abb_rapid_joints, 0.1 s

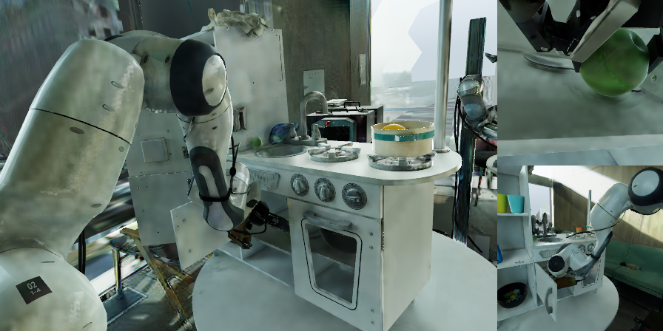R joints -2 32 19 -114 -103 130 122, 693 75 -232, 67 -49 -56, -49 -85 16, 63. Camera -65 -387 204, 75 61 -24, 60 -79 -10
MoveAbsJ [-2.0,32.0,19.5,-113.7,-103.2,129.8,122.0], vmax, fine, tool0;
g_MoveTo 62.8;

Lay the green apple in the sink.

MoveAbsJ [-2.0,31.8,19.6,-114.0,-103.0,129.6,122.0], vmax, fine, tool0;
g_MoveTo 22.3;
